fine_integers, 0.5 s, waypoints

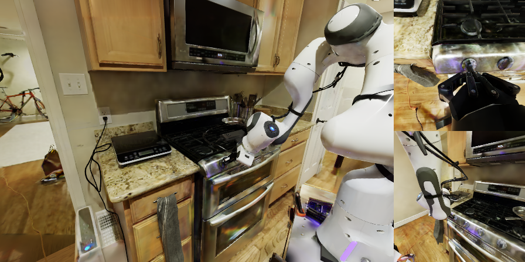R 481 -170 11, 63 -24 -74, -36 -93 -1, 0. Camera 151 541 450, 56 -76 -32, -80 -60 1
48107,-16997,1053,27721,-5150,10701,35

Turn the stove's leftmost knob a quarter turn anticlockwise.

47906,-17397,853,27657,-5237,10610,3200
